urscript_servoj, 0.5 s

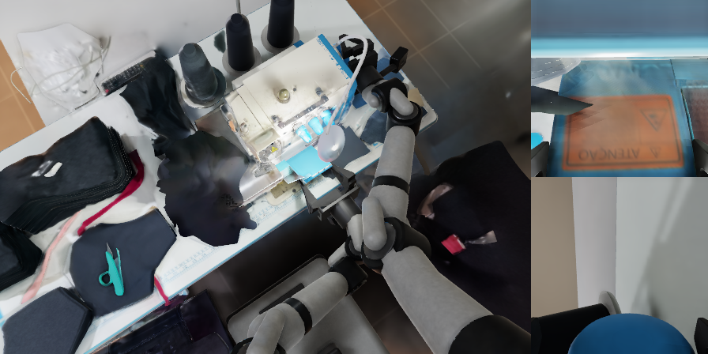R joints -28 -5 68 -59 47 41 -3, 604 -463 93, 93 -17 -34, -34 -1 -94, 80. L joints -27 -27 -115 -45 -117 35 -85, 404 -242 58, 97 -1 -23, 1 100 -1, 76. Camera 320 -45 842, 18 -12 -98, -56 -83 0
servoj([-0.4972, -0.0953, 1.1923, -1.0295, 0.8136, 0.7240, -0.0568]) # right
rq_move(27) # right
servoj([-0.4764, -0.4706, -2.0105, -0.7849, -2.0343, 0.6191, -1.4835]) # left
rq_move(41) # left

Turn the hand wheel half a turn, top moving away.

servoj([-0.4072, 0.0019, 1.0889, -0.8453, 0.9419, 0.6384, -0.5291]) # right
rq_move(25) # right
servoj([-0.4694, -0.4673, -2.0109, -0.7896, -2.0273, 0.6134, -1.4813]) # left
rq_move(49) # left
